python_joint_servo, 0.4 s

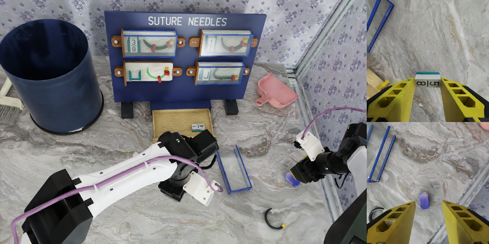R joints -34 97 67 -49 -20 -68, 311 -445 77, 32 18 -93, 58 -81 4, 46. L joints -57 128 109 -64 3 66, 256 -82 64, 3 -13 -99, -85 52 -9, 41. Camera -1 2 841, 51 -11 -85, -4 -99 11
right.servo_j([-0.585, 1.697, 1.167, -0.859, -0.345, -1.193])
right.gripper.move(0.046)
left.servo_j([-0.995, 2.231, 1.908, -1.121, 0.051, 1.149])
left.gripper.move(0.041)

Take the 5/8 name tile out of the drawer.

right.servo_j([-0.608, 1.746, 1.208, -0.934, -0.338, -1.313])
left.servo_j([-1.008, 2.313, 1.891, -1.139, -0.012, 1.256])
left.gripper.move(0.028)
